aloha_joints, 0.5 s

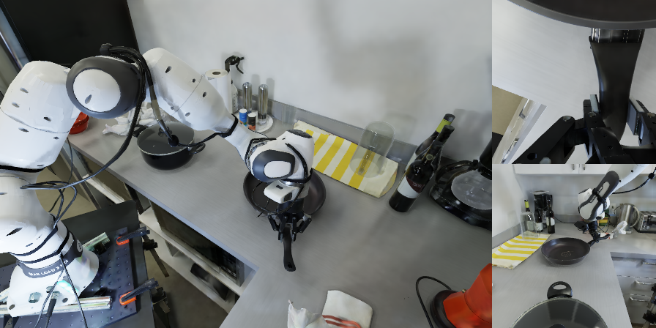R joints 14 42 -29 -99 1 130 111, 614 -181 66, -17 -29 -94, 87 -50 -1, 26. Camera 318 -521 770, 31 68 -67, 91 -42 0
[0.250, 0.738, -0.498, -1.727, 0.021, 2.265, 1.930, 0.31]

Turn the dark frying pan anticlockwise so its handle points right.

[0.238, 0.766, -0.499, -1.685, 0.021, 2.280, 1.846, 0.00]
